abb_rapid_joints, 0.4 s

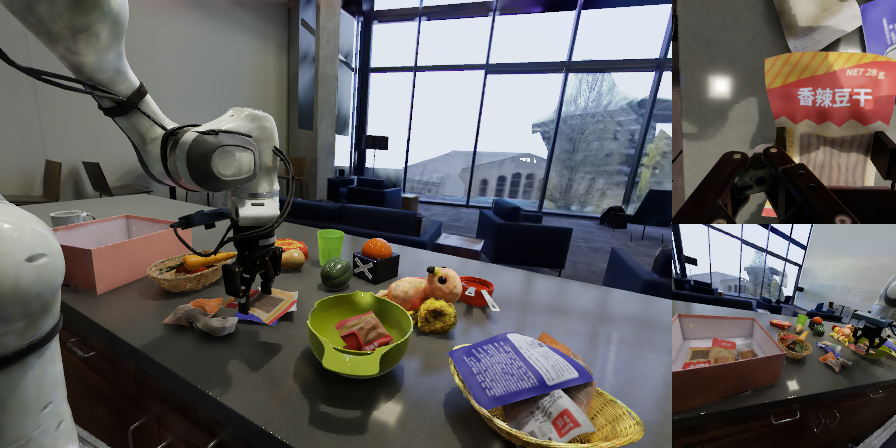R joints -12 -25 -3 -164 -1 140 78, 333 -82 86, 0 0 -100, 100 -3 0, 62. Camera -127 -444 382, 89 39 -23, 41 -91 4
MoveAbsJ [-11.8,-25.4,-2.5,-164.4,-1.0,139.9,77.9], vmax, fine, tool0;
g_MoveTo 61.8;

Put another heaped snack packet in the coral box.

MoveAbsJ [-12.2,-26.4,-2.1,-164.0,-1.3,138.4,78.1], vmax, fine, tool0;
g_MoveTo 60.8;
